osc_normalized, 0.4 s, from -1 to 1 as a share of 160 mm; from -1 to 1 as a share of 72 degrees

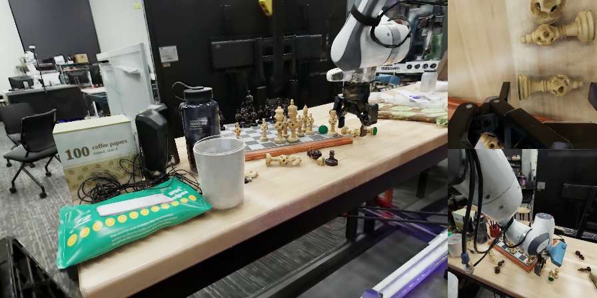R 424 -182 18, 9 -6 -99, -99 14 -10, 83. Camera -70 576 275, 82 -47 -33, -52 -85 -8

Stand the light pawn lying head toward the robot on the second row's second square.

[-0.095, 0.002, 0.093, 0.164, -0.170, -0.368, -0.90]
